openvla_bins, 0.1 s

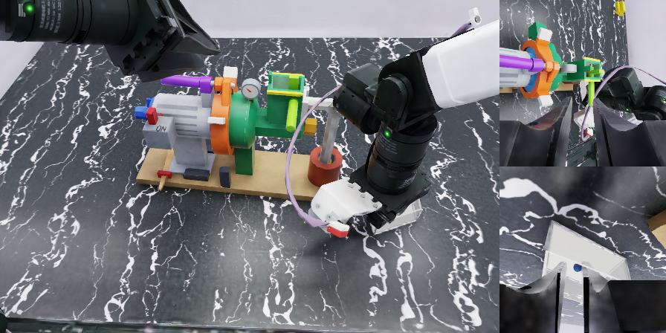R 213 60 570, 4 68 73, -59 -58 57, 19. L -58 -131 415, 55 -23 80, 70 -39 -60, 25. Camera 483, -2 -67 -74

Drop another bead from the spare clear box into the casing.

128 128 128 128 128 128 0 128 128 128 128 128 128 69
